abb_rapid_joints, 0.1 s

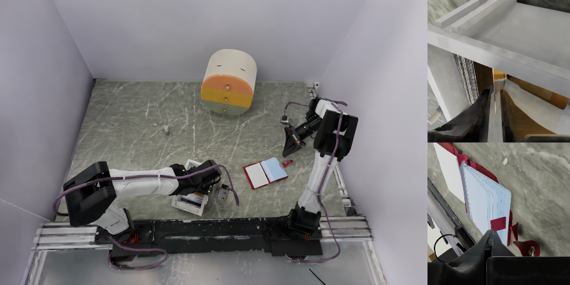R joints -17 136 100 -90 -37 -49, 303 -317 44, -26 72 -65, 22 -61 -76, 0. L joints -66 86 47 -24 -17 51, 197 53 60, 43 -27 -86, -81 31 -50, 8. Camera -175 35 938, 51 -5 -86, -3 -100 4
T_ROB_R: MoveAbsJ [-17.5,135.6,100.1,-90.4,-37.1,-49.4], vmax, fine, tool0;
T_ROB_R: g_MoveTo 0.0;
T_ROB_L: MoveAbsJ [-65.5,86.5,46.9,-24.2,-16.8,51.1], vmax, fine, tool0;
T_ROB_L: g_MoveTo 8.3;

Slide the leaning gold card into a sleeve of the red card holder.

T_ROB_L: MoveAbsJ [-65.6,86.1,47.1,-25.4,-16.3,50.6], vmax, fine, tool0;
T_ROB_L: g_MoveTo 8.5;
